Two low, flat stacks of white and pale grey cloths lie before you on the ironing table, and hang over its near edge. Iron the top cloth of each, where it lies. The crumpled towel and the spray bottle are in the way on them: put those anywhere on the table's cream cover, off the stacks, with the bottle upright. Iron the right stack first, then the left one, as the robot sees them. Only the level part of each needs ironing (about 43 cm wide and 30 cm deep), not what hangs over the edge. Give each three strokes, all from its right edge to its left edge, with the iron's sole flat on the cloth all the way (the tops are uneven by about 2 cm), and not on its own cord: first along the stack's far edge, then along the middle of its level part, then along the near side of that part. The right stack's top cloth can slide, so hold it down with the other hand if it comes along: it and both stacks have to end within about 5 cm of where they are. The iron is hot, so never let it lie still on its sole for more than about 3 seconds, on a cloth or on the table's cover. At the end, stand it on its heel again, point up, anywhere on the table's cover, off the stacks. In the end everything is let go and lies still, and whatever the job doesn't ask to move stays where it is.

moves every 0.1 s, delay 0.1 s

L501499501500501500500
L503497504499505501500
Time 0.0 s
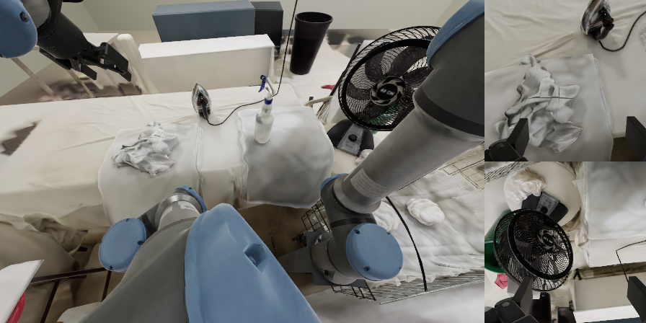C555 R640492328499588547400498500087 L416562363499587550600504496087

L507493508498510502500
L512488513497516503500
L516485516496520503500
L521484521495525504500
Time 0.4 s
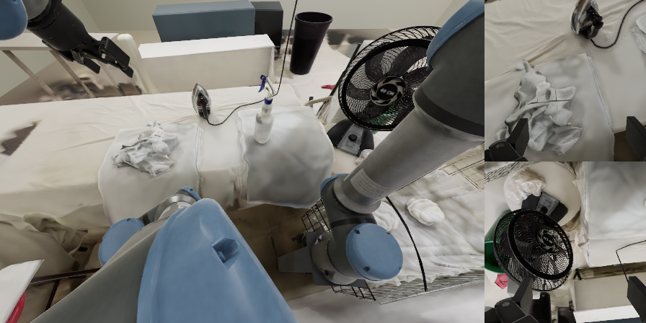C555 R640492328499588547400498500087 L419559366503588547598506482087

L525483525494529505500
L530483528494534506500
L535483531494537506500
L541485533495540505500
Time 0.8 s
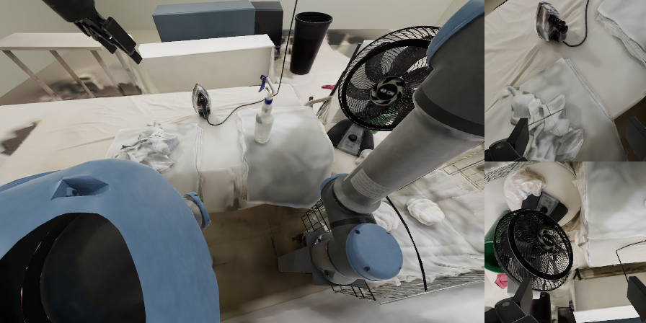C555 R640492328499588547400498500087 L428553374514592538584509447087

L547487535495542505500
L552491535495544505500
L558495534495546505500
L563499532495547504500
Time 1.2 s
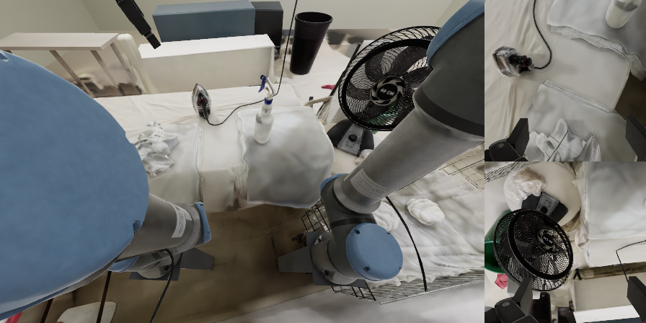C555 R640492328499588547400498500087 L445548387523595521544509411087

L569503529496548503500
L573507525496547502500
L576511520496546501500
L577514514496545500500
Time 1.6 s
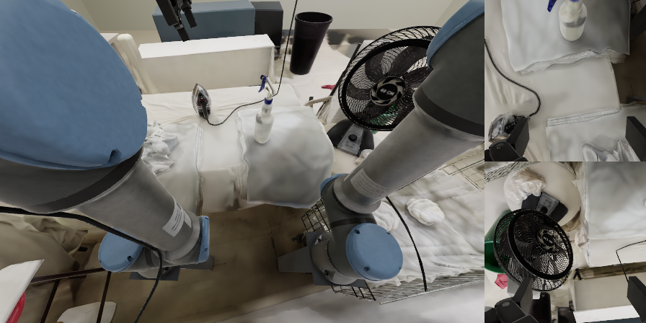C555 R640492328499588547400498500087 L470550397526596501486505401087

L576517509496543499500
L574519503497541499500
L571521499497538499500
L566521494497535499500
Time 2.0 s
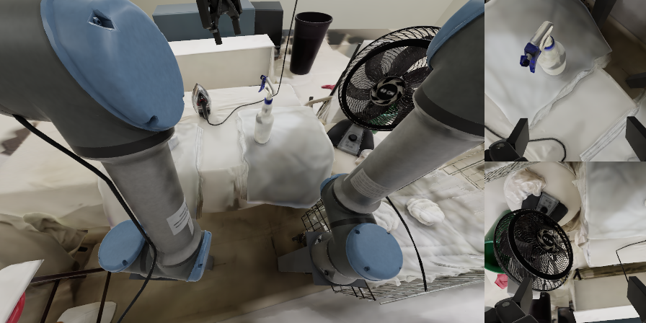C555 R640492328499588547400498500087 L498556399523596483437501422087

L559520492496530498500
L550518490497526498500
L541516490497521498500
L530513491498516499500
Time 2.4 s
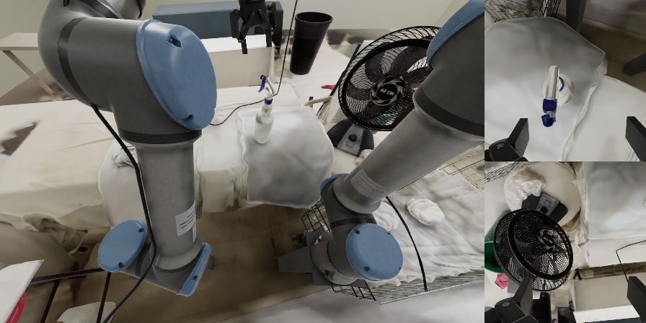C555 R640492328499588547400498500087 L518563396516595472413500451087

L518508495499509500500
L508504498500504500500
L502501500
hold
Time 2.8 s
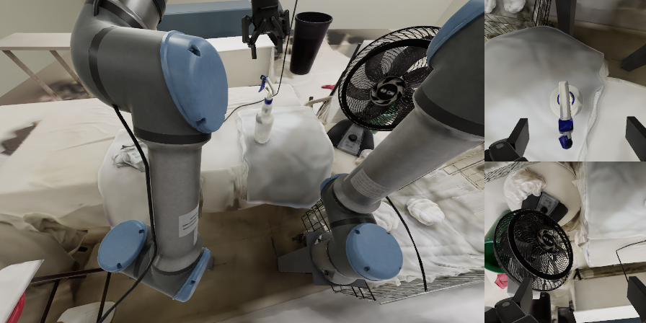C555 R640492328499588547400498500087 L524565394513594469408500461087

hold
hold
L505527498492503498500
L511573492478508493500
L512591488473510490500
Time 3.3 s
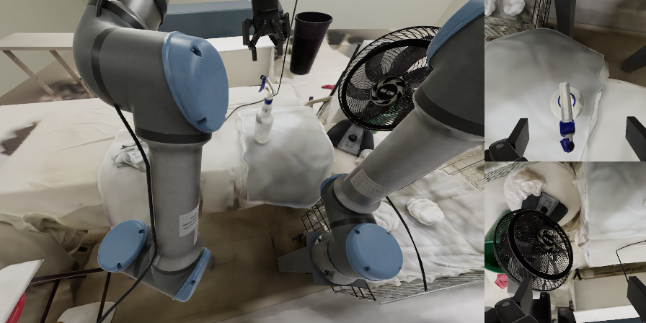C555 R640492328499588547400498500087 L526571394514592463407499463087

L507559492483506493500
L502518497495502497500
L499500501
hold
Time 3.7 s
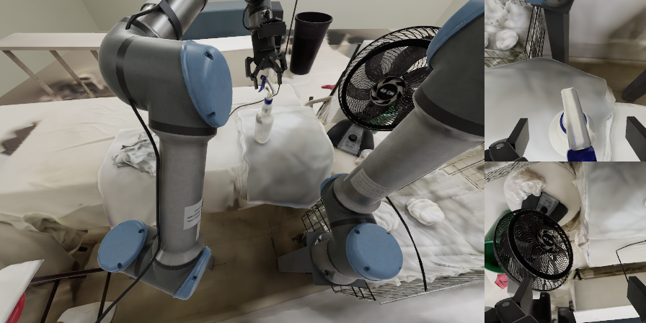C555 R640492328499588547400498500087 L528590391517582445405500470087

hold
hold
hold
L500500500500500500460
L500500500500500500460
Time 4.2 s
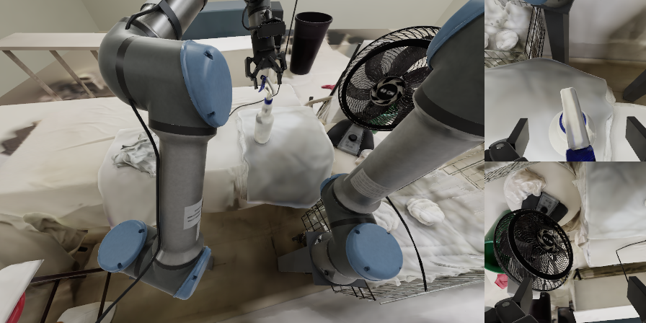C555 R640492328499588547400498500087 L528590391517582445405500470087

L500500500500500500460
L500500500500500500460
L500500500500500500460
L500500500500500500460
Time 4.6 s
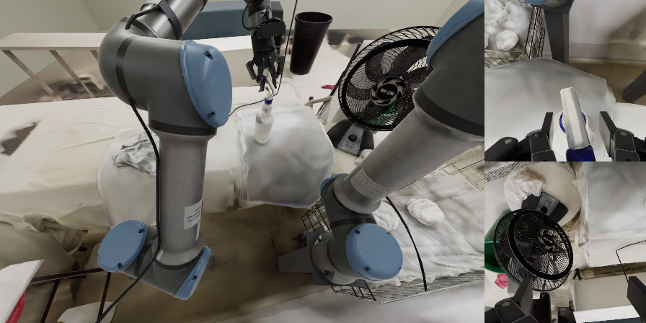C555 R640492328499588547400498500087 L528590391517582445405500470037

L500500500500500500470
L500500500500500500481
L500500500500500500481
L500500500500500500482
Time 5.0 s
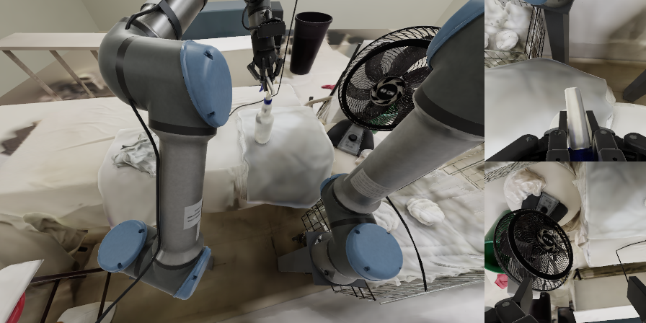C555 R640492328499588547400498500087 L528589391517582445405500470019

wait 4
L500494500
L500488500
L500477502500495500490
L500471503500490500490
L499474505500483500490
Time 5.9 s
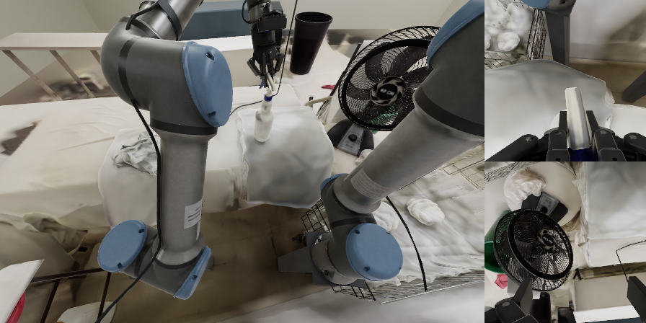C555 R640492328499588547400498500087 L528585392519582446406500467019

L499479505500481500490
L499485505500479500490
L499485505500479500490
L499485505501479500490
